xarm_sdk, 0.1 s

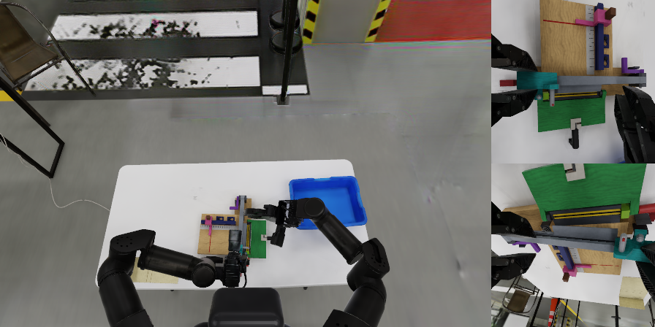R 497 -9 109, 22 73 -64, 3 65 76, 25. L 317 30 103, 38 -2 -92, -5 -100 1, 28. Camera 55 -30 1339, 49 2 -87, 1 -100 -2
right.set_servo_cartesian([497.2, -9.1, 109.3, 130.3, 7.3, 169.2])
right.set_gripper_position(200)
left.set_servo_cartesian([316.9, 30.1, 103.0, 179.6, -22.3, -2.7])
left.set_gripper_position(226)

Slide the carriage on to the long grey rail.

right.set_servo_cartesian([497.4, -9.2, 109.1, 130.3, 7.3, 169.3])
right.set_gripper_position(197)
left.set_servo_cartesian([322.3, 29.7, 101.9, 180.0, -22.5, -2.5])
left.set_gripper_position(0)
